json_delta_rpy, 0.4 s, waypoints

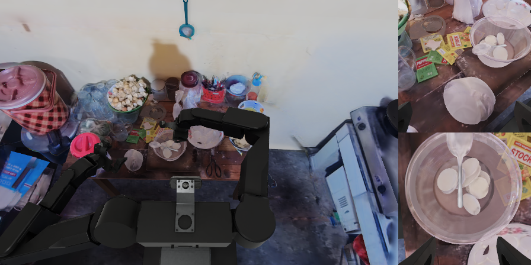R 461 65 181, 1 28 -96, 100 -1 1, 59. L 341 331 228, 66 -49 -57, -59 -80 0, 99. Camera -131 -30 1219, 51 -1 -86, 1 -100 1

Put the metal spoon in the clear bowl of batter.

{"right": {"position": {"x": -12.2, "y": -81.5, "z": 20.7}, "rotation": {"roll": 0.6, "pitch": 0.8, "yaw": 0.3}, "grip": 1.00}, "left": {"position": {"x": -0.1, "y": -0.1, "z": -0.1}}}
